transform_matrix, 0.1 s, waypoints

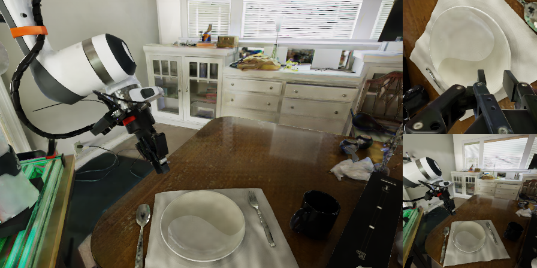R 368 -76 150, 25 -46 -85, -32 79 -52, 29. Camera 288 -525 473, 35 82 -45, 92 -39 0
matrix: -0.916 -0.315 0.249 0.368 -0.398 0.794 -0.459 -0.076 -0.053 -0.519 -0.853 0.150; gripper: 0.029

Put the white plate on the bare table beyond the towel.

matrix: -0.882 -0.375 0.284 0.374 -0.470 0.740 -0.481 -0.065 -0.030 -0.558 -0.829 0.117
